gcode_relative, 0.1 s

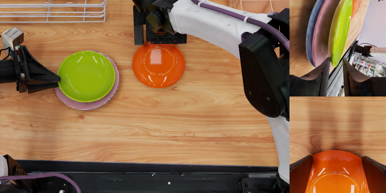R 415 -16 24, 50 -1 -87, 1 -100 2, 84. L 272 257 65, 31 -85 -43, 15 -40 90, 18. Camera -8 14 698, 35 2 -94, 1 -100 -1

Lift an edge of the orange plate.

T1 G91 G1 X-14.3 Y-0.3 Z-0.3
T2 G91 G1 X-0.6 Y1.3 Z0.5 A-0.3 B0.0 C0.0 S26.4
